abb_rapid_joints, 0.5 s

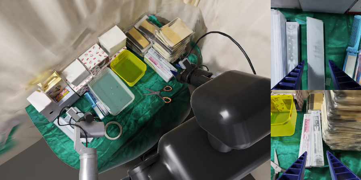R joints 11 -38 26 -134 2 50 -59, 347 -177 116, 77 20 -60, 25 -97 0, 45. L joints -5 52 -17 -105 29 67 42, 361 380 29, 40 14 -90, 31 -95 0, 55. Camera 119 201 1145, 21 -13 -97, -51 -86 0
T_ROB_R: MoveAbsJ [11.4,-37.5,26.3,-134.2,2.0,50.3,-58.7], vmax, fine, tool0;
T_ROB_R: g_MoveTo 45.3;
T_ROB_L: MoveAbsJ [-5.5,52.0,-17.1,-105.4,29.2,66.6,41.6], vmax, fine, tool0;
T_ROB_L: g_MoveTo 55.3;

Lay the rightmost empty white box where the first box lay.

T_ROB_R: MoveAbsJ [16.0,-39.1,25.8,-138.2,3.1,49.8,-58.3], vmax, fine, tool0;
T_ROB_R: g_MoveTo 46.0;
T_ROB_L: MoveAbsJ [-5.8,51.4,-17.4,-103.6,29.5,65.6,41.9], vmax, fine, tool0;
T_ROB_L: g_MoveTo 55.9;
